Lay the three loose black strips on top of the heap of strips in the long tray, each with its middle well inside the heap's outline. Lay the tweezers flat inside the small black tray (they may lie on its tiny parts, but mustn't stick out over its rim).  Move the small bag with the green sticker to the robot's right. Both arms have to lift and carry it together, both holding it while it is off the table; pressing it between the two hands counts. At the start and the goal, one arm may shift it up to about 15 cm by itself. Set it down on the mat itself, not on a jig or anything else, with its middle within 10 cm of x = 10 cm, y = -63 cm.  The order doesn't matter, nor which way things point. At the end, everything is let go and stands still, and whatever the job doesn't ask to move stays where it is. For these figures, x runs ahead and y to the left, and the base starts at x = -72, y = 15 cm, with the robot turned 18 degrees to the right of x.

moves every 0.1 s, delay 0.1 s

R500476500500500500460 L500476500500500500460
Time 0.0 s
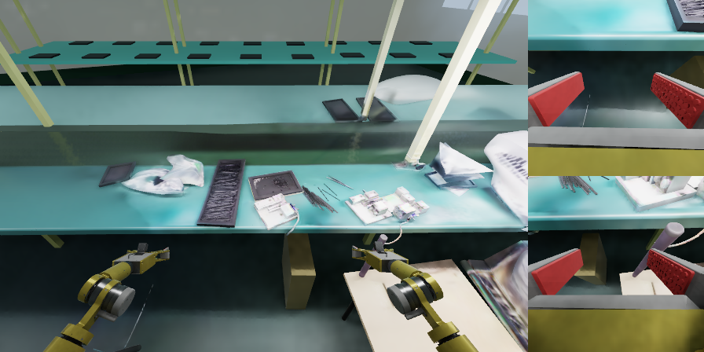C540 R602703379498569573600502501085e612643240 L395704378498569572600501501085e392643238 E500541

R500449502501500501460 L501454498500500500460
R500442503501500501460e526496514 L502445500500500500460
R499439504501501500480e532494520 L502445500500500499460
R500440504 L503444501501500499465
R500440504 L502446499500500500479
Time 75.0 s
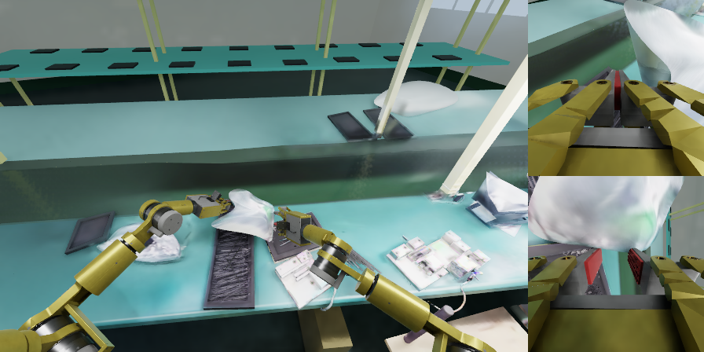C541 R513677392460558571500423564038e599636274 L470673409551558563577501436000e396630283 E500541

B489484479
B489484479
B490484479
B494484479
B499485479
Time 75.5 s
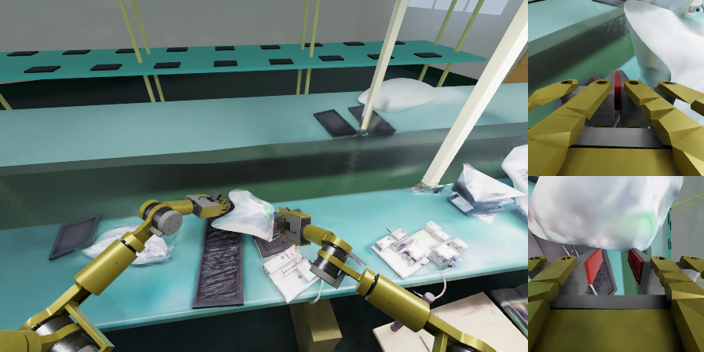C540 R516674394461558571501423564038e601633276 L473670412552558562576501435000e397627287 E500541

B503485479
B506485478
B507485478
B508485478
B508485478
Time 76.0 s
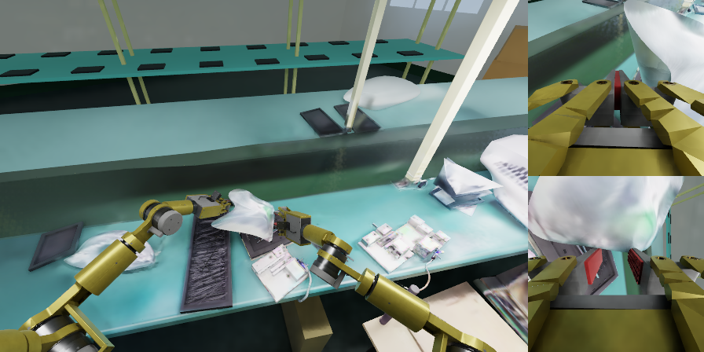C540 R508672397462558572502423564038e591631277 L465668415553558562575501434000e388625291 E500541

B508485479
B508485479
B508486479
B508486479
B508486478
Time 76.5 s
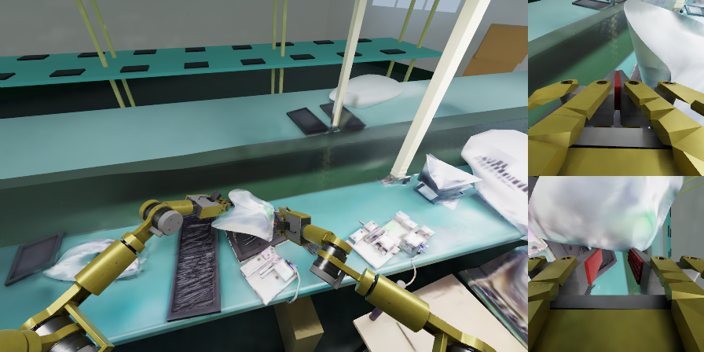C541 R512677394461558571501423564038e598635276 L470672411552558563577501436000e395629285 E500541

B509485478
B509485478
B509485478
B508485478
B508485478
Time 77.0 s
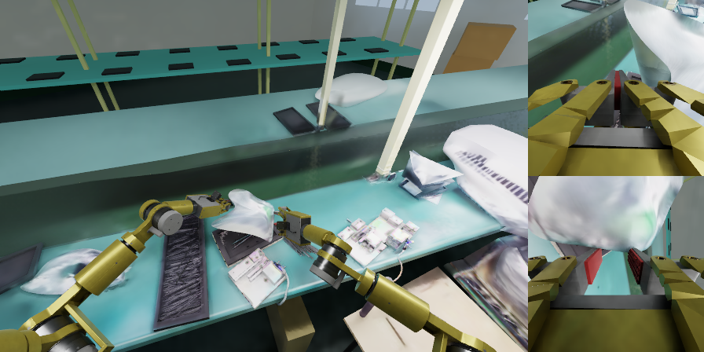C541 R514681393460558571500423564038e600640275 L471677410551558563577501436000e397634284 E500541

B508486478
B508486479
B509486479
B509485479
B509485479
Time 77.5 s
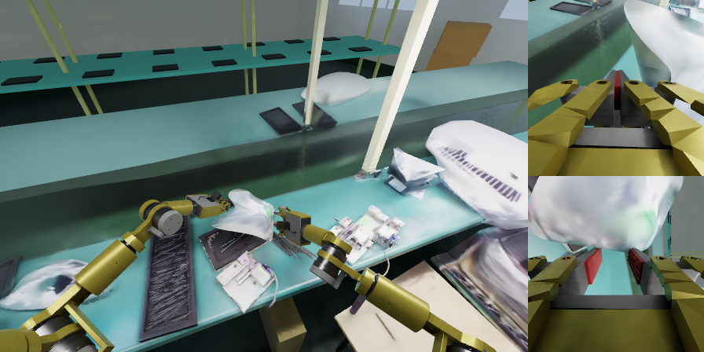C541 R514677393461558571501423564038e599635274 L472673411552558562576501435000e396630286 E500541

B508485478
B508485478
B508486478
B508486478
B509486478
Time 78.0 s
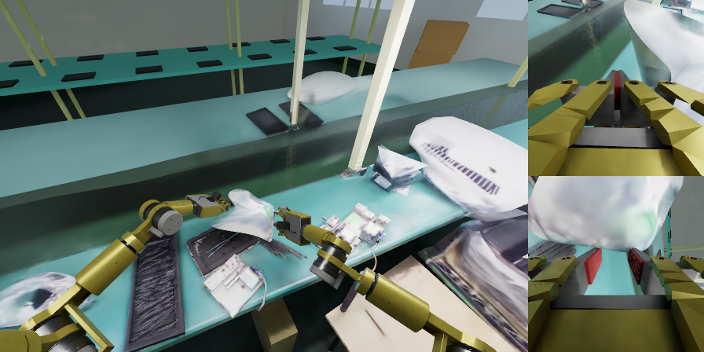C540 R514677395461558571501423564038e600636277 L472673413552558562576501435000e396630288 E500541

B509486479
B509485479
B508485479
B508485478
B508485478
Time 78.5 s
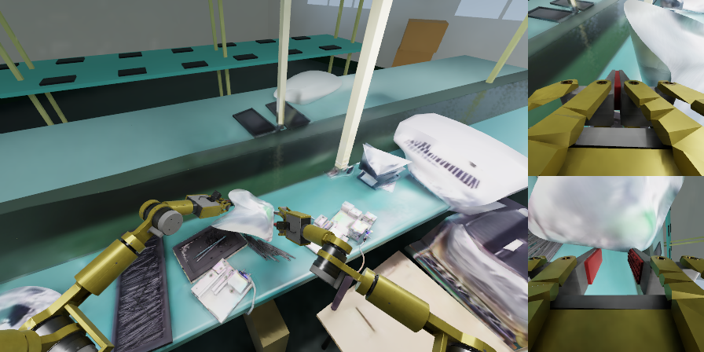C541 R514678392461558571501423564038e599637273 L471674410552558562576501435000e395631285 E500541

B509486478
B509486478
B509486478
B506490484
B504493490
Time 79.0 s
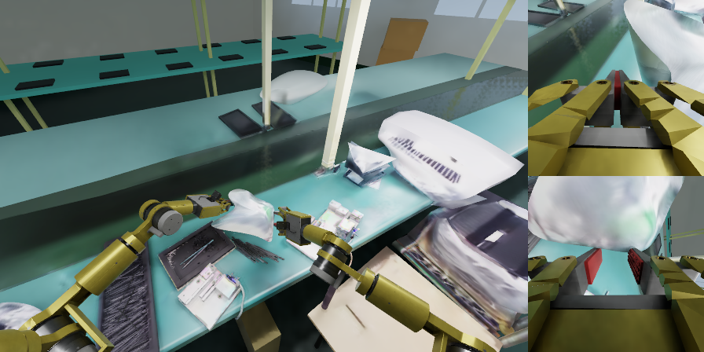C541 R512682397461558571501423564038e597641279 L469678414552558563577501436000e394635288 E500541

B503497494
hold
hold
hold
hold
